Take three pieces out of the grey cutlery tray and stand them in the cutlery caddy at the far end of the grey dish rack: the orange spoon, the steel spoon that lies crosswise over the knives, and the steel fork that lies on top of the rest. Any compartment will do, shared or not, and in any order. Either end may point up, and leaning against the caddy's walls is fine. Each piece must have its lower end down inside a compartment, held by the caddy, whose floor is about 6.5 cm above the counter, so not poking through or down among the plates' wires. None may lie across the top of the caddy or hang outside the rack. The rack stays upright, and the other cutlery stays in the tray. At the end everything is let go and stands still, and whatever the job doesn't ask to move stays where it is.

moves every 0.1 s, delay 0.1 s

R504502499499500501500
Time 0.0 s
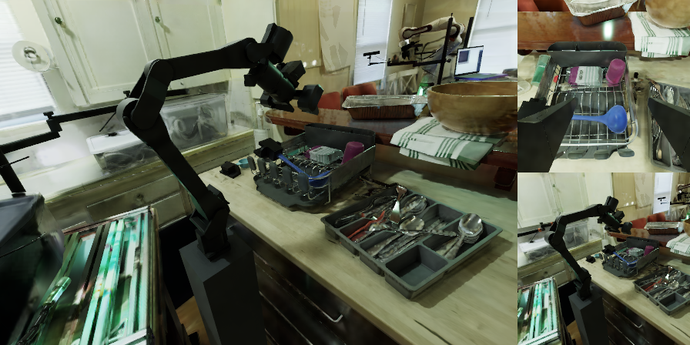C525 R536539418559564549564499423086

R516508495496501502500
R533516488491502504500
R548524479488502507500
R557532469488502510500
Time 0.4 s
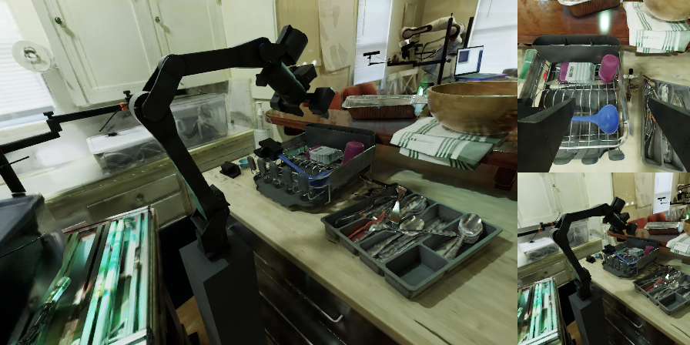C525 R547545413556572540562495422086

R561539459489501512500
R560544450490501513500
R554547443492501513500
R546547440495501512500
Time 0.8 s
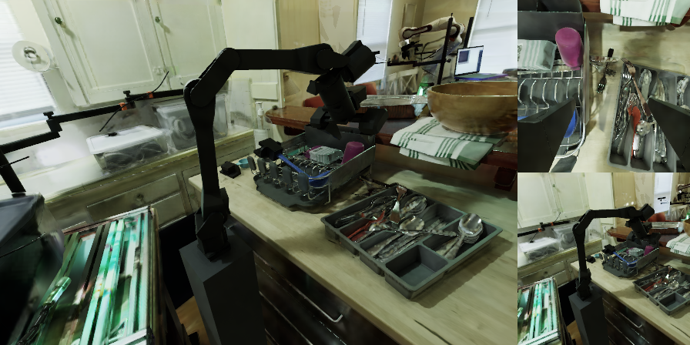C525 R571562394542586529562496421086

R535543445498501511500
R524534455500501508500
R513521472500500505500
R505507489
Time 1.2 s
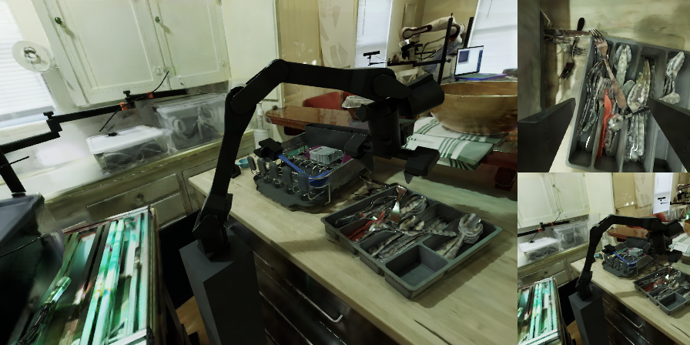C525 R581576375532591527560503420086

hold
hold
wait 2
R503502502500499500500
R510507505500494501500
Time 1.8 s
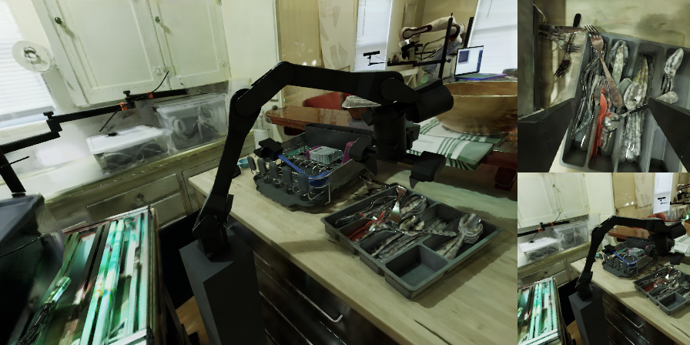C525 R582576375531591527561503421086

R516514509501488502500
R521520512501484503500
R522525514501482503500
R520528515502481503500
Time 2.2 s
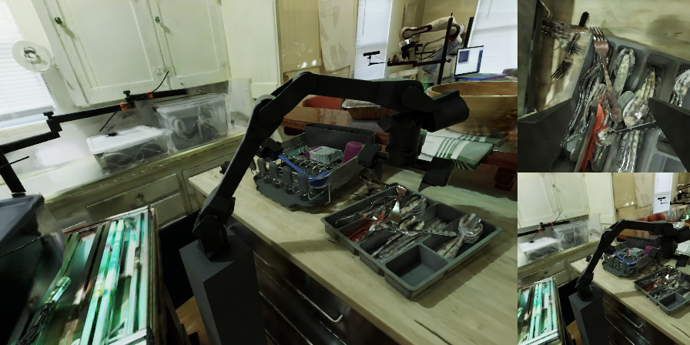C525 R590584380522591534575507434086

R517528513503483502500
R512524510503486501500
R507516506501491501500
R503506503500496500500
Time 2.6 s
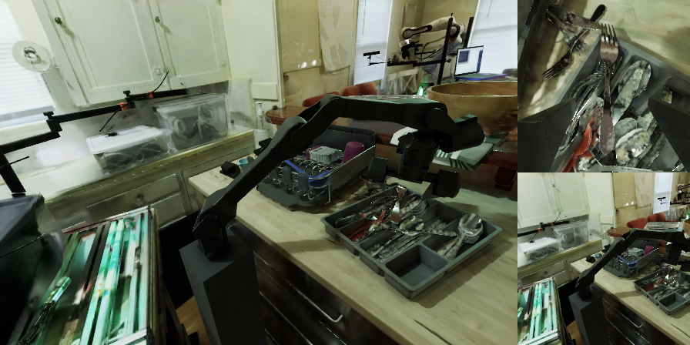C525 R596594384512590541586511451086

hold
hold
hold
hold
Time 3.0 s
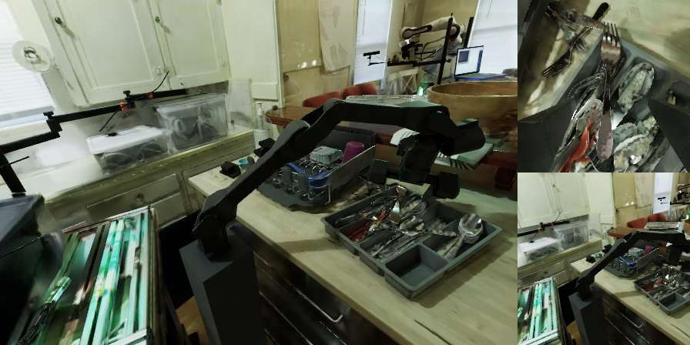C525 R596594385512590541587511452086

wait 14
R500501501501500500460
R500504501501501501460
R500506503501500502460
R500506503501500501466
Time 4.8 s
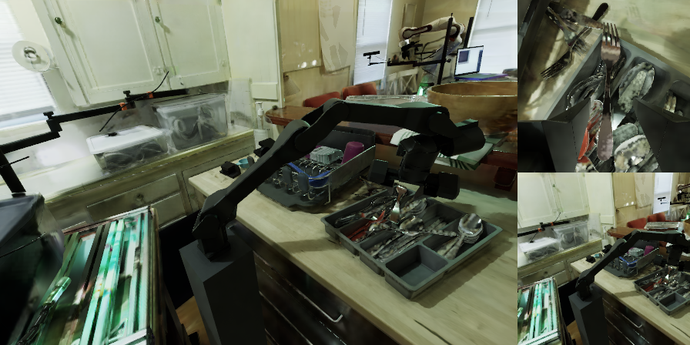C525 R596595385512590542586512451028

R500506503501500501488
R500506503501500501494
R501505503500500501506
R500506503
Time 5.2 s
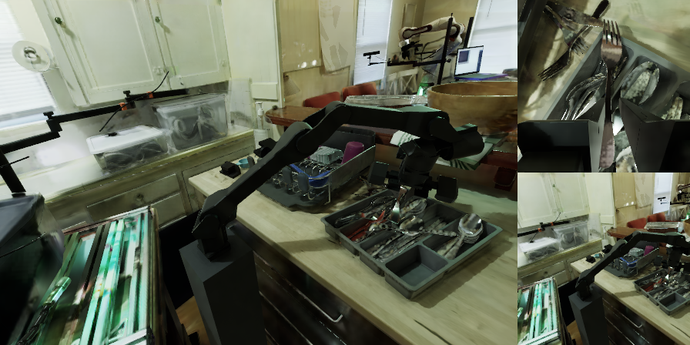C525 R596598386510590543586513451017

R500505503
R500506502
R501505502
R501504502
